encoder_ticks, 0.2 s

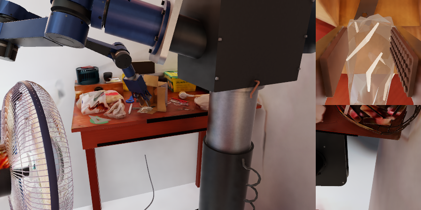R joints -158 -138 -112 84 -112 133, 333 -426 259, 2 1 -100, 0 -100 -1, 75. L joints 17 45 -112 -53 39 -41, 439 103 43, 31 -45 -84, -82 -57 0, 33. Camera -552 466 405, 86 -38 -33, -40 -92 0
246,474,775,2999,770,3561,75,2239,2563,770,1441,2491,1577,33

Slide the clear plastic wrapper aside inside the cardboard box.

246,474,775,2999,770,3561,75,2282,2480,707,1473,2464,1585,13
